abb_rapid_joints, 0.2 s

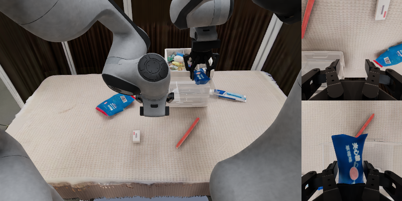R joints 4 5 2 -121 -2 115 141, 502 -196 227, -19 -5 -98, -2 100 -4, 48. L joints -41 -5 8 -151 78 160 29, 409 -16 170, 56 1 -83, -2 100 0, 50. Camera -153 -36 675, 75 5 -66, 4 -100 -3
T_ROB_R: MoveAbsJ [4.2,4.8,2.4,-121.0,-1.6,114.6,141.5], vmax, fine, tool0;
T_ROB_R: g_MoveTo 47.8;
T_ROB_L: MoveAbsJ [-41.1,-4.7,8.3,-150.8,77.7,160.4,29.4], vmax, fine, tool0;
T_ROB_L: g_MoveTo 49.6;

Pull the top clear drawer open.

T_ROB_R: MoveAbsJ [4.0,4.1,2.4,-121.0,1.3,113.2,140.5], vmax, fine, tool0;
T_ROB_R: g_MoveTo 8.3;
T_ROB_L: MoveAbsJ [-40.6,-7.3,8.8,-153.1,80.3,161.2,28.8], vmax, fine, tool0;
T_ROB_L: g_MoveTo 49.5;
